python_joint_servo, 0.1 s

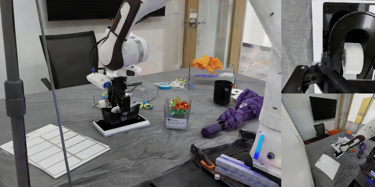R joints 35 35 -12 -119 14 152 102, 530 222 44, -1 -1 -100, 100 -1 -1, 75. Camera -402 681 502, 81 -48 -33, -51 -86 0
arm.servo_j([0.618, 0.607, -0.209, -2.081, 0.239, 2.657, 1.779])
arm.gripper.move(0.075)

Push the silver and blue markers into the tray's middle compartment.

arm.servo_j([0.631, 0.594, -0.221, -2.088, 0.236, 2.643, 1.783])
arm.gripper.move(0.084)
